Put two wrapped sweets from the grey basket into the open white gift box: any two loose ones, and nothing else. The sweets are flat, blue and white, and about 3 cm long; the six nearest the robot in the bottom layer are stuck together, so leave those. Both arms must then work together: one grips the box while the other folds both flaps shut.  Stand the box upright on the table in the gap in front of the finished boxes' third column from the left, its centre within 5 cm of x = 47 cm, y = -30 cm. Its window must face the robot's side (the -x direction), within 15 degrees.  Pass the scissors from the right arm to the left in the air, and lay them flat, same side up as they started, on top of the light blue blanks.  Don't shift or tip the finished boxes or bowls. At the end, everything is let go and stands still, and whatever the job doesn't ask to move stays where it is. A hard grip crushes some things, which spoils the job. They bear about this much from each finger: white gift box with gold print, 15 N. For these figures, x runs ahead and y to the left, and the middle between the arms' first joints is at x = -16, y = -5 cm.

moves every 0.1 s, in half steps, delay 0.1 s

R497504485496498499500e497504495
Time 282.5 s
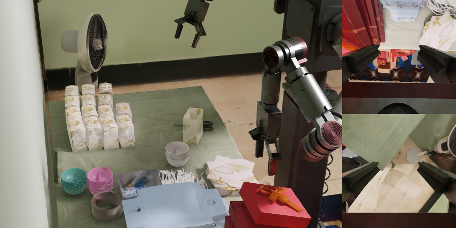C530 R512738821470595492423481561082e540695875 L569739592502600498475502597083e603691562

R491514442490494498500e492516480 L504504501
R485524388480490497500e483532457 L504504501
R481530335470484497500e480546436 L504502499
R486532297466482498500e480552417
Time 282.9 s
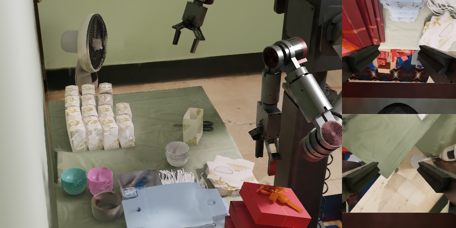C530 R510741804471594480420488559082e538699869 L569739592502600498475502597083e603691562

R496528271465478500500e478552402
R508520257465474502500e482548393
R521514261466474504500e489542391
R537508274471474510500e495534392
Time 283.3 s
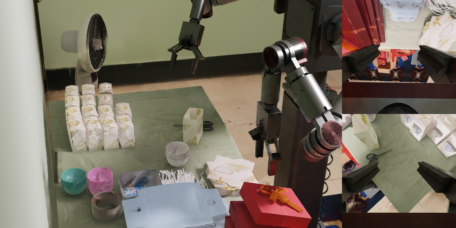C530 R508745764475586455413501549082e535708853 L569739592502600498475502597083e603691562

R548502298477474511500e497524399
R552498331481478512500e502516414
R546496375485482511500e505512435
R531500427492488506500e505506462
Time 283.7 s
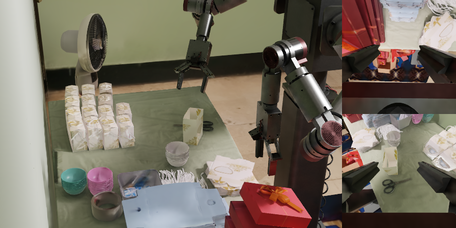C530 R517745719479573434405502532082e534714832 L569739592502600498475502597083e603691562

R513504472e502502484
R501504494
R498506501
R498506501
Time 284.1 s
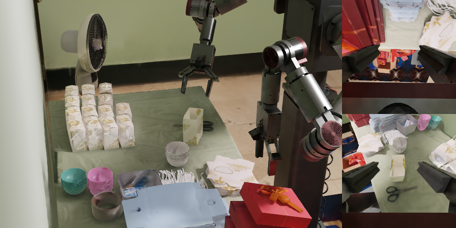C530 R520745713480571432404501529082e535714828 L569739592502600498475502597083e603691562

R497506503
R499506504
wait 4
R499512498e503504505
R500544492500502500500e511512513
R501582488e520520521
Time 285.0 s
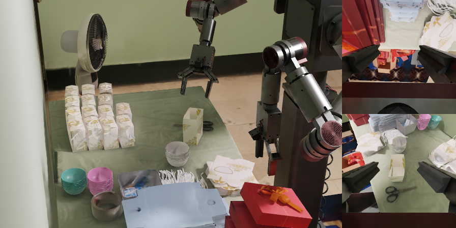C530 R520747712480571432404500529082e535715828 L569739592502600498475502597083e603691562

R506604493e525522526
R508600500500502500500e523520526
R507568504e516514518
R505530503e506506508
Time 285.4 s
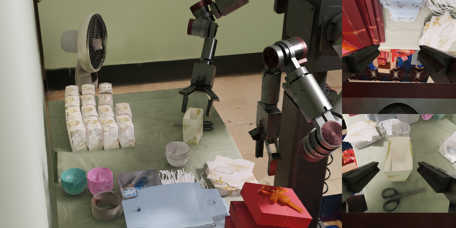C530 R521765710479570432404500529082e539719832 L569739592502600498475502597083e603691562

R502508500
hold
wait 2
R500502500500500500495
R500506500500500500495
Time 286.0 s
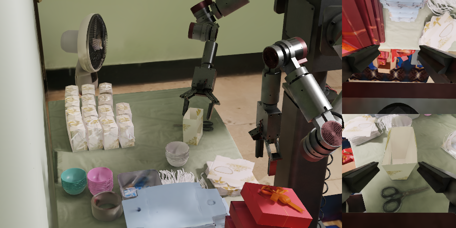C530 R522768710479570432404500529082e540719833 L569739592502600498475502597083e603691562

R498512500500500500494
R498518500500500500494
R498522500500500500494
R500522500500500500494
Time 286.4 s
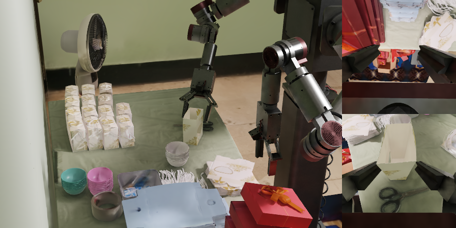C530 R521770710479570432405500530074e540720833 L569739592502600498475502597083e603691562

R500514500500500500494
R502508500
R500508500
R500506500500500500494
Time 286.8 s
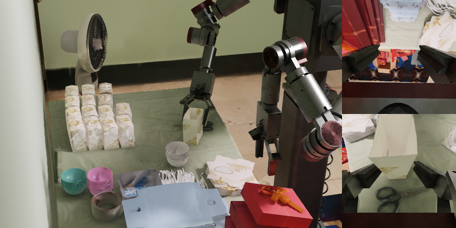C530 R520773710478570432405500530068e541720834 L569739592502600498475502597083e603691562

R500502500500500498495
R502500500500500498494
R500500500500500500494
R500500500500500500494
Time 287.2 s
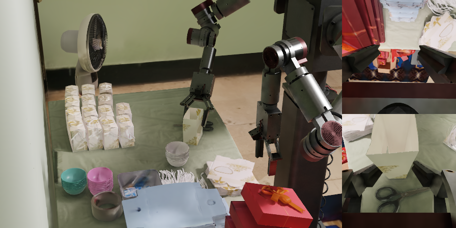C530 R520774711479570432405501530061e541721834 L569739592502600498475502597083e603691562

R500500500500500500494
R500500500500500500494
R500500500500500500494
R500500500500500500494
